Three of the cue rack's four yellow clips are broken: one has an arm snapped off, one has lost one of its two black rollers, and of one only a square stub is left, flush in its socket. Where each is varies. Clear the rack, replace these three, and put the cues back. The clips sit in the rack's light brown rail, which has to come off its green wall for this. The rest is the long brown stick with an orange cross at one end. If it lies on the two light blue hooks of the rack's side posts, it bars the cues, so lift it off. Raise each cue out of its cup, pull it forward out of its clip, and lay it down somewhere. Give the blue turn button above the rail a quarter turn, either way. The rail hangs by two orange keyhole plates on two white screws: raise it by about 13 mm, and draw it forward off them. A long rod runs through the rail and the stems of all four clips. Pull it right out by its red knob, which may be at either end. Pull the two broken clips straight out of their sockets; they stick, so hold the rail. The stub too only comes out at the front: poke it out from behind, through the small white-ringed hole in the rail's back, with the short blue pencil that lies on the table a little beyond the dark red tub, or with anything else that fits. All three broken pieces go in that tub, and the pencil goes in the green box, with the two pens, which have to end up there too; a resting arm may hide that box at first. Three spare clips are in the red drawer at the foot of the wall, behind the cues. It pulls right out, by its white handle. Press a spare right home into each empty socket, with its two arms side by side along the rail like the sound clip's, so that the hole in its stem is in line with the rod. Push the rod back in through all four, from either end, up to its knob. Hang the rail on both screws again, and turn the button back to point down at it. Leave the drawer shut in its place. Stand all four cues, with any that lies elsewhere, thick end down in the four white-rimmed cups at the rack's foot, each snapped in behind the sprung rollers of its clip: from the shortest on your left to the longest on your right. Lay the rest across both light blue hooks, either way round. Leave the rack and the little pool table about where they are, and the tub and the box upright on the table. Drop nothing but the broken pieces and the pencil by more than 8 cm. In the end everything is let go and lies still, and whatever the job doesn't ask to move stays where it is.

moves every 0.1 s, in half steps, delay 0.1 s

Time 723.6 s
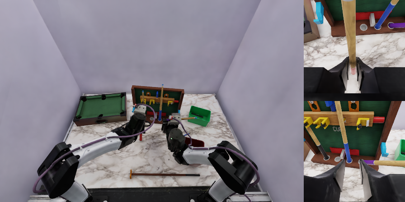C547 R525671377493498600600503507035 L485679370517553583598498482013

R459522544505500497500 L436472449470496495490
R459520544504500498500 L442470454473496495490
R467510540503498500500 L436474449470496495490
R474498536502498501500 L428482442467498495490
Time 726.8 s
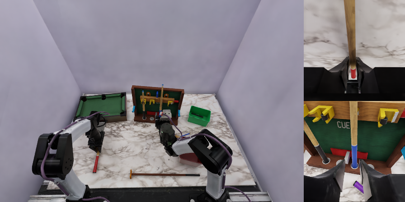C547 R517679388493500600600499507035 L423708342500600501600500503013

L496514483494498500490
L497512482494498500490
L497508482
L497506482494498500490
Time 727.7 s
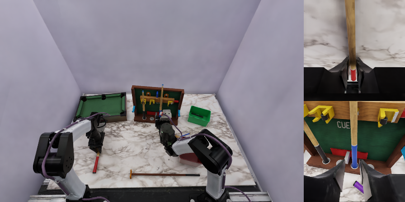C547 R517679388493500600600499507035 L422710341500600500600500504013

L501498490
L501496493
L501496493
L501496493
L501496496
L501498496
L501498496
hold
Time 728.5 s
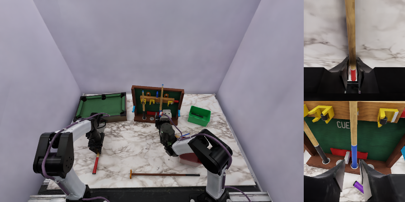C547 R517679388493500600600499507035 L422710340500600499600500504013

hold
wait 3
R499498513
R498496527500498500500
R498496536
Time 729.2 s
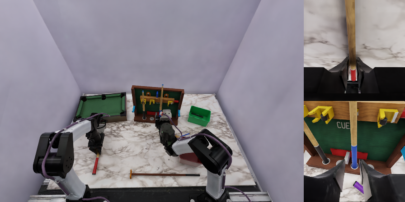C547 R517679389493500600600500507035 L422710340500600498600500504013

R498500538
R494506524497496497500
R488508519497494497500
R485510517497492497500
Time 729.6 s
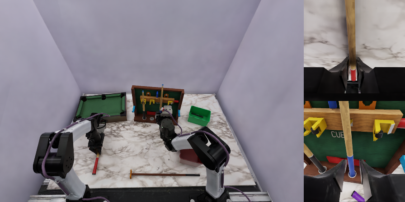C547 R519677395496498600600500504035 L422710340500600498600500504013

R487508518497492497500
R491506519497494497500
R493504517497494497500
R490504515498494499500
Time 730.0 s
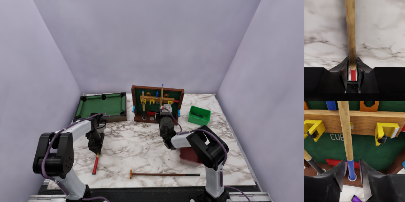C547 R519677398496498600600500504035 L422710340500600499600500504013

R490504515
R489506509
R489506504497494497500
R489506501497494497500
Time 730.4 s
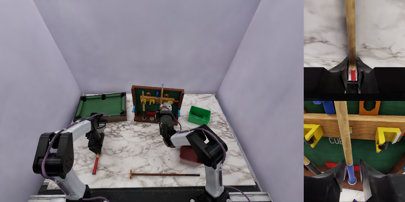C547 R519677400497498600600501503035 L422710340500600499600500504013

R490506499497494497500
R489506498498494499500
R489506498498494499500
R490506499
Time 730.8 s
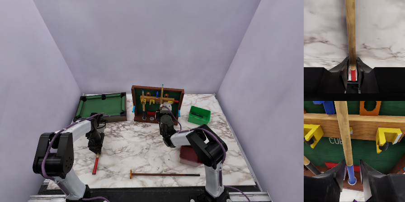C547 R519677400496498600600500504035 L422710340500600499600500504013

R491506498
R493504499
R496502499
hold
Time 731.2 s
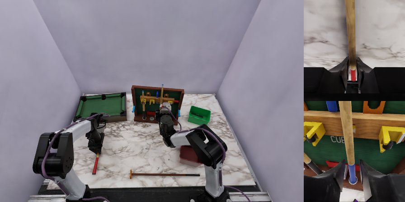C547 R518678400494499600600500506035 L422710340500600499600500504013

hold
hold
R502498501500502500465
R503498500500502500465
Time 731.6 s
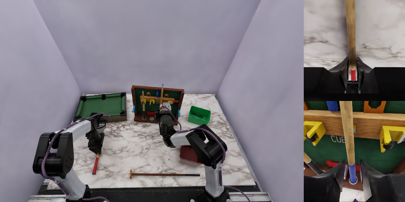C547 R518678400494499600600500506029 L422710340500600499600500504013

R503498500500502500478
R503498500500502500487
R503498500500502500487
R502498501500500500487
R504498498495500496490 L499500502500500500521
R503496497491500492490 L499500502500500500521
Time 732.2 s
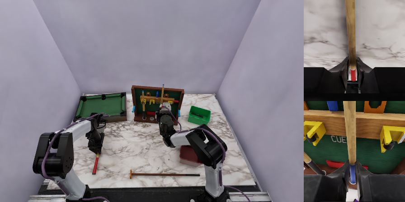C547 R518678400494499600600500506014 L422710340500600499600500504013

R502482494491500492490 L499500502500500500519
R504468493492500493490 L502500501
R507454480500504500490 L500500500
R512442468509508505490
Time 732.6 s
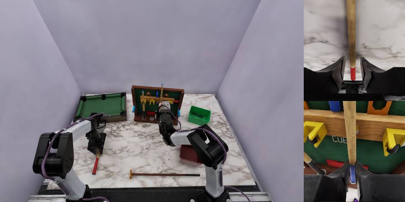C547 R517678401493503600600498507014 L422710340500600499600500504033

R513444455512510508490 L500474484493500499500
R513458442510510506490 L501450466484502500500
R513472440507508504490 L501432453480502498500
R513476437506506502490 L504438498503500500500
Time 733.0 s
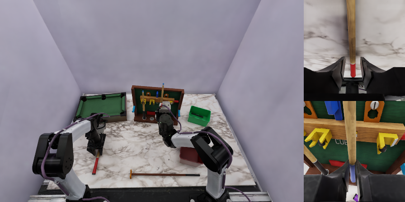C547 R517673396496501600600499504014 L422708337500600495600501504033

R514476435504504501490 L507456538524500500500
R524480430493502496490 L518460558540500497500
R532484427484500491490 L529456570549498495500
R546494429468502491490 L545450576556496496500
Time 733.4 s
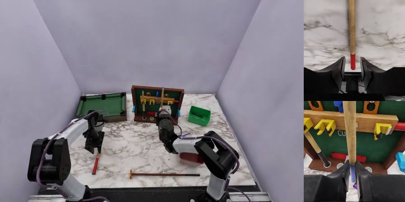C547 R517672388495503600600498505014 L423701339500600502600500505033

R554514430455504490490 L559452578558494495500
R559526432448504492490 L569460576553490494500
R564532434446504492490 L572468579551488494500
R553524446453504493490 L561474573544488496500
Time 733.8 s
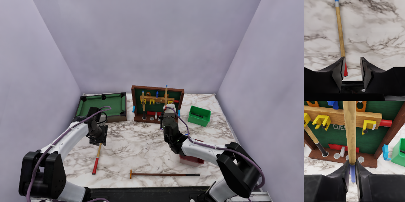C547 R523669379496519598600495505014 L431693347502596527600497504033

R554502451457504500490 L560472574545488497500
R554486451460502503490 L563468577545488497500
R552482453463502505490 L560466574545490497500
R559474448462500507490 L566462577548492497500
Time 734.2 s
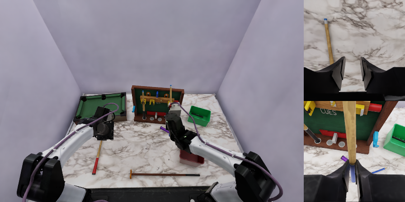C547 R531669373499538593600494504014 L441690354502590543600495505033

R559472445461498508490 L567460578548494497500
R556476445462498507490 L564460575547494498500
R558476440460496510490 L569458576548494497500
R559476432457492510490 L570458578548494497500
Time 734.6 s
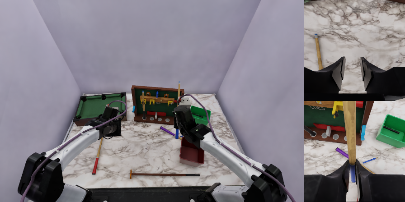C547 R540662368498551586600498503014 L451686361503582558600494503033

R558480434458492511490 L566462574545494497500
R561478434461490511490 L569462576546496496500
R560480435461486511490 L572462579548496497500
R556484440465484509490 L570460578546496496500
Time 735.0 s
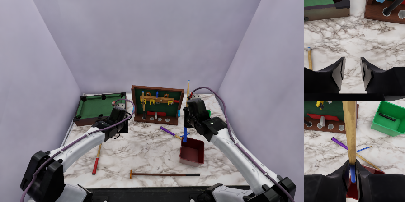C547 R550657362495565576600504503014 L460682368504570571600494501033

R562486445469484508490 L573458575549496495500
R565496448471482506490 L571454573551496494500
R559500454473482506490 L563452568551496494500
R563508462477484501490 L559452563549498495500
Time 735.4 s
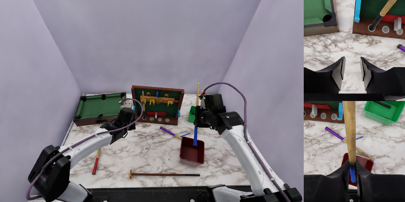C547 R563654357492575566600509502014 L470679375505556582600493498033

R562518469477482499490 L553454557549498495500
R565528472479484497490 L550458552546498496500
R569536476478488494490 L547462547546498496500
R566540476480490493490 L542460543546498496500
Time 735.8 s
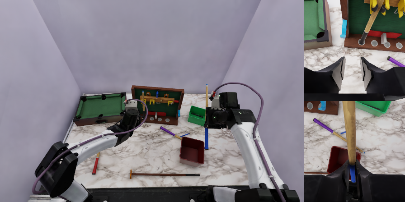C547 R575656353491581557600509502014 L478674381507540591600492496033

R568544477478490491490 L539458540546498496500
R547536483484490494490 L530462532538498496500
R546544481481492494490 L526460528538498496500
R546550481481492494490 L521462524539498495500
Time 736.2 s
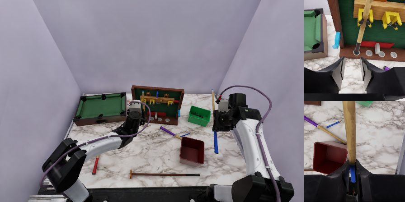C547 R586661351495587550600505501014 L483671385508525596600493494033

R558564476477496493490 L523464523542500494500
R550560477478498494490 L521472518535500496500
R545572473476498494490 L521472516535500496500
R544578474474498493490 L518468513537500495500
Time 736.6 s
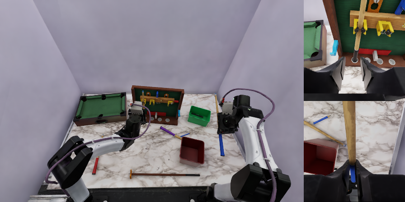C547 R594667350497590543600502501014 L485669387509512599599493492033

R551588473471502493490 L518472510539500495500
R545576479477502493490 L513480506532500496500
R540578479474502493490 L512490508530502497500
R535580478474502493490 L512494508528502498500
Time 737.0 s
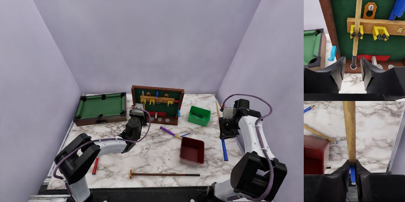C547 R600677348500595532600501499014 L486668388509500600599495491033

R533580478476504494490 L512500508527502500500
R529586473473504498490 L512532505509502505500
R522580472473504498490 L509556502493504508500
R515564476479502497490 L508556499486504507500
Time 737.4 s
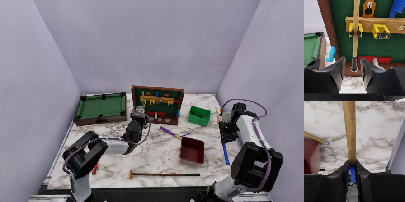C547 R605687346501598521600499497014 L486671389509495599600497491033

R508562475477502499490 L510546506489504506500
R504560471476502500490 L512540513493504505500
R501560472477502501490 L513534519495504503500
R498560472476500503490 L514526523494504500500
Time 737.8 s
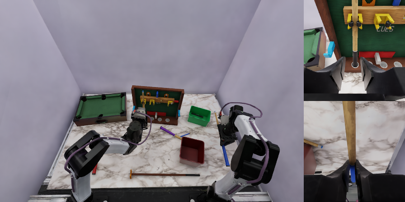C547 R606695346502599513600498496014 L487676389510500600600501490033

R497556473479500503490 L513510522500502497500
R496550478483500501490 L511496521504502493500
R497548482487500499490 L510492516505502494500
R497544482489500498490 L511494515505502494500
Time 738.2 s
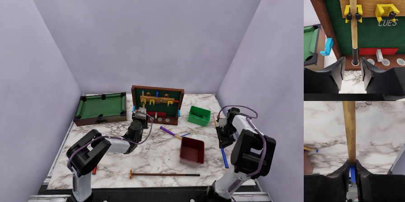C547 R607701345501600507600499496014 L487679390510503599599503490033

R497540482490500499490 L511492515505502494500
R494536479489500501490 L512492513505502494500
R491534474487500502490 L512492513505502494500
R488532468486500504490 L509492511505502494500
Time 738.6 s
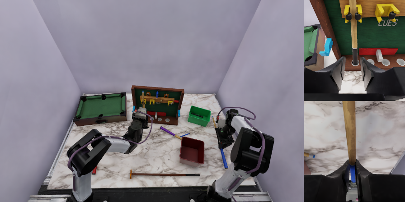C547 R608705346502600506600499496014 L487679391510503599599503490033

R486534464486500504490 L506490508505500494500
R485534463486500504490 L502488504505500494500
R487528467486500504490 L503486503505500494500
R488522471489500504490 L502490501
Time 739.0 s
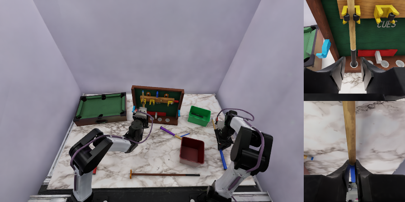C547 R607708344501600504600499496014 L488679392511502599599501489033

R488518474489500504490
R490514475490500502490
R488514474490500502490
R488514474490500502490
